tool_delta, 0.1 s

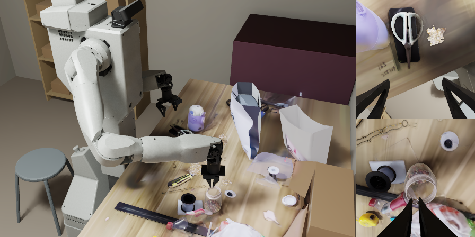R 151 1197 1224, -1 100 -1, 100 1 -6, 10. L -50 1207 1834, 12 99 -13, -73 0 -68, 90. Camera 1347, 0 56 83, 100 0 0

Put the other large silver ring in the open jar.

R495507500499500502494 L504500498500501500501
